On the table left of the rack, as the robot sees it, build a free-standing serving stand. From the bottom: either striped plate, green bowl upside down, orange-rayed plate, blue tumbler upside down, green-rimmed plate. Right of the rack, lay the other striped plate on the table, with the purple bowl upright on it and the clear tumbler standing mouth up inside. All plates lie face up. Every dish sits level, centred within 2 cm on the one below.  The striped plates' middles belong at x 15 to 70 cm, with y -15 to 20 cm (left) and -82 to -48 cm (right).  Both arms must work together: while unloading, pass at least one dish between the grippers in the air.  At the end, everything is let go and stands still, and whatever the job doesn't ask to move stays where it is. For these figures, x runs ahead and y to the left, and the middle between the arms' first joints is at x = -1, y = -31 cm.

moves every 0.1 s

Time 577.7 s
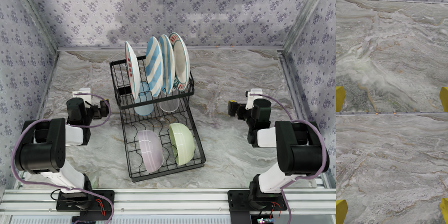C559 R579720395499546589600502500093 L420720395497546589600497505093

L502500490498498500460
L504500480495495500460
L512491466495494501460
L517480459497494502467
L518475455499493503477
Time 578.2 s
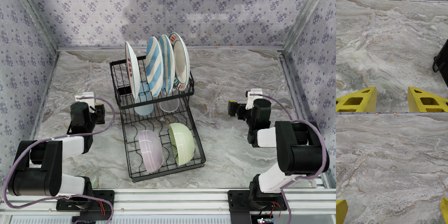C559 R579720395499546589600502500093 L427715386496546589600498506024

L515479452497491503493
L512482451496489504500
L509483450496487504500
L507482451497487504500
L506478454499486504500
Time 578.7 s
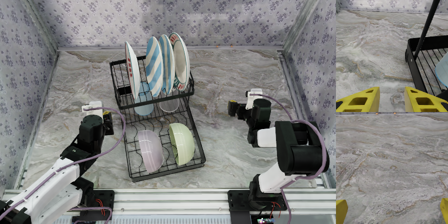C559 R579720395499546589600502500093 L439702368495542591600498507021

L505471458501486504500
L504464462504486503500
L505461466505487503500
L507461468505488503500
L513458474505491504500
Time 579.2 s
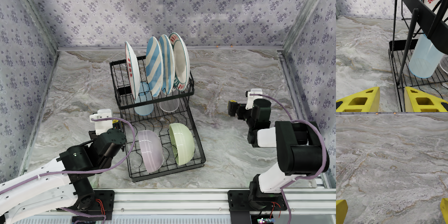C559 R579720395499546589600502500093 L453688354496539592600496506021

L517457479505492505500
L531449489506496506500
L545441496507500506500
L551438507508502506500
L551438515508504506500
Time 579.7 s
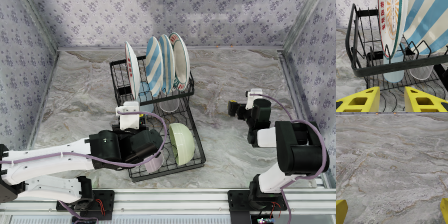C559 R579720395499546589600502500093 L476670352499536593600500501021

L546440520508504507500
L548440522507504506500
L544448521506503505500
L538455520505502504500
L525468515504501503500
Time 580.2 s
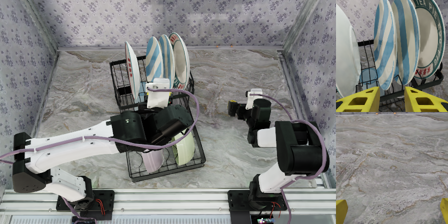C559 R579720395499546589600502500093 L496651358504531595600503495021

L517475512503501502500
L507484508
L503488505
L501491504
L500492504
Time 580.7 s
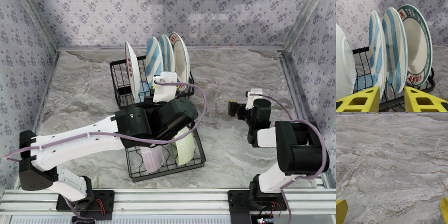C559 R579720395499546589600502500093 L499648360505530595600505494021

L500492504
L500492504
L500493503
L500496502
L499498501
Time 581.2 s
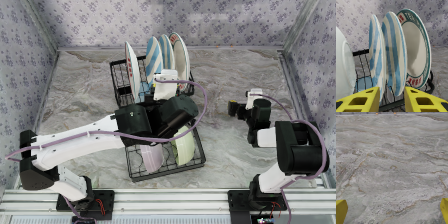C559 R579720395499546589600502500093 L499646361504529595600505494021

hold
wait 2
L497502509501499498500
L496505517502500497500
L493511525
L492516526500501499500
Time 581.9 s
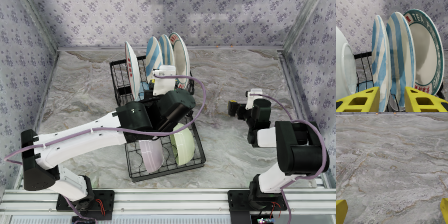C559 R579720395499546589600502500093 L497649368500528596600506498021

L496510525500503498500
L500505522500504497500
L503504518500505497500
L505506515499505498500
L506508509499505499500
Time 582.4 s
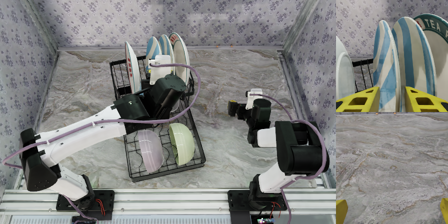C559 R579720395499546589600502500093 L495649377500527596600503499021

L507510503498505500500
L508512500498505501500
L507513499498504501500
L506513498498504501500
L505513498497503501500
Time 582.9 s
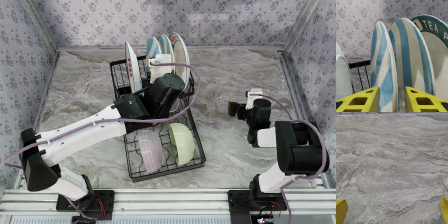C559 R579720395499546589600502500093 L496650378502527596600503497021

L504509498498503501500
L503504499
L502503499
hold
hold
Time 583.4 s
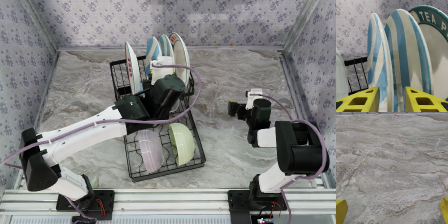C559 R579720395499546589600502500093 L497652378504528596600503495021

hold
R500500500500500500460 L500499499500500500478
R500500500500500500460 L499499499500500500478
R500500500500500500460 L500499500500500500494
R500500500500500500471
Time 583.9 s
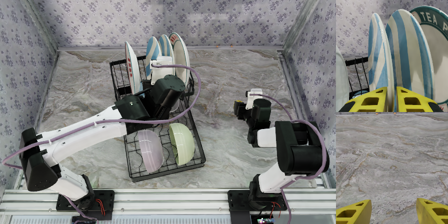C559 R579720395499546589600502500037 L496652378503528596600503496004

R500500500500500500481
R500500500500500500495
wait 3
L502491500
L503483500499500502496
L507462500503501503496
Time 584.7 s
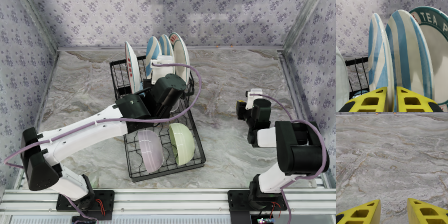C559 R579720395499546589600502500025 L497652378502529596600504496004

L510443501507502505496
L512424499512503504496
L515413497515503501496
L508406493519503503496
L501404491523503506496
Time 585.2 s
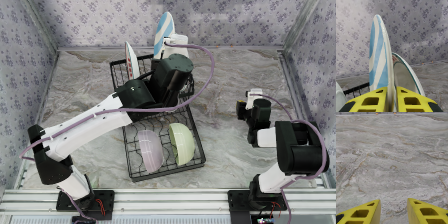C559 R579720395499546589600502500025 L505629378510520597598514487004

L488407485526504509496
L478405479528506509496
L466410474527505508496
L455412469525505505496
L446431469520503504496
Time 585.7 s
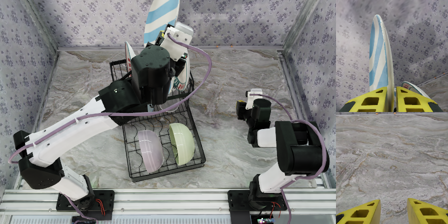C559 R579720395499546589600502500025 L501609373519501598590540483004

L444451471515501504496
L441483474509498508496
L438506477504495510496
R496498493498501500500 L435524477500493512496
R492497487496501499500 L430531477498492513496
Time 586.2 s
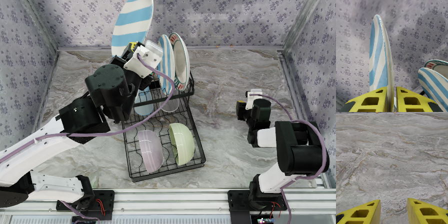C559 R578720394499548588600502500025 L482614364519501598580558484004

R482483477497501498500 L428538479496491513496
R476468471499501498500 L428543480494491513496
R470453468503501498500 L434549482493493511496
R469449466504502497500 L440554483492495511496
R468449465503502497500 L449560484490499510496
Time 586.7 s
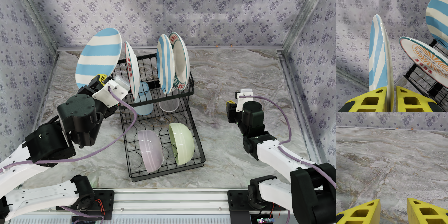C559 R562703383492541591600499510025 L457637357511515598567572481004

R469445468504503497500 L457561485489503508496
R470435472506505498500 L463561486489505506496
R470431473509506499500 L467561487490506505496
R468432474509507500500 L474552488493507504496
R467434476509509501500 L479542490495507503496
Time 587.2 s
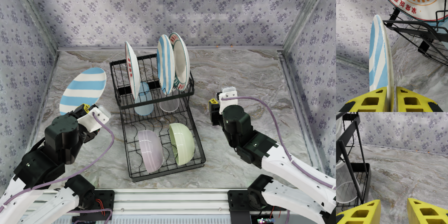C559 R542680372484532593598496518025 L440665352508534594559574468004

R462436481508511502500 L487528494499509502496
R457440485507512502500 L492520497502511502496
R453447489506513502500 L496513501506513504496
R452451492506514502500 L500509504509516506496
R458457496505513503500 L500507512513520512496
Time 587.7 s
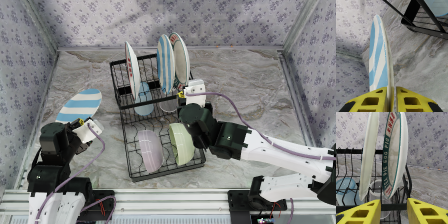C559 R512657364485523596598495517025 L429688350507550586554571455004

R464463498505512503500 L498503519518523517496
R478472499504510502500 L493507530521525523496
R485478499503508502500 L490509540522528527496
R497486499502507501500 L492511544521529527496
R503490500502506501500 L492509544521529527496
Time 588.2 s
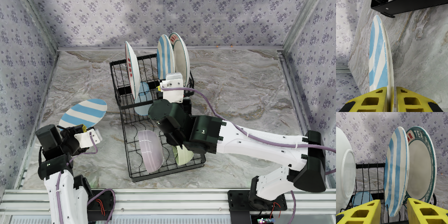C559 R501649364489520597599497511025 L424711356518557580531574441004

R506492500501505501500 L493501542523526525496
R506493500501505500500 L491496543525523523496
R505493500501504500500 L493500535522517517496
R504493500502504500500 L496507526518512512496
R503495499501503501500 L499509516514508507496
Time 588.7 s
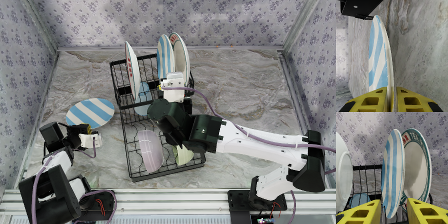C559 R502648364492519598600497508025 L422725365527556579506580441004

R502496499 L500513508510505503496
R501498500 L501511504507502501496
L502510501504501499496
L502507499
L502504497
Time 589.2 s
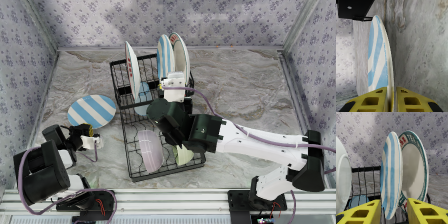C559 R502647364494519598600498507025 L421728368528550582501585448004

L502503496
L502503496499499497496
L502503496498499497496
L502503496498499497496
L502503496498499497496
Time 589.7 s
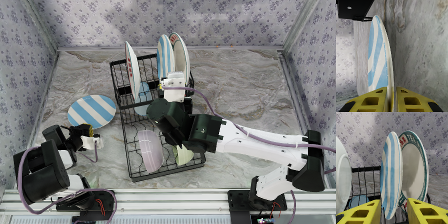C559 R502647364494519598600498507025 L421728367528550582501585448004

L502503496498499497496
L502503497498499497496
L501503497
L501503497
L501503497
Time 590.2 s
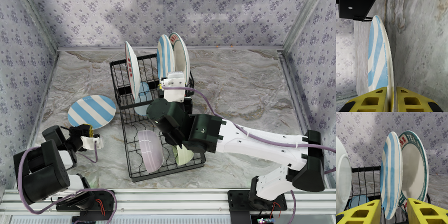C559 R502647364494519598600498507025 L421728367529549582502585448004

L501503498
L501503498
L501503498
L501503498
L501503498
L501503498
L501502499
L500502499
L500502499
L501502499
L500502499
L500502499
L500502499
L501502499
L501502499
hold
L500502499499500500540
L500501499499500500540
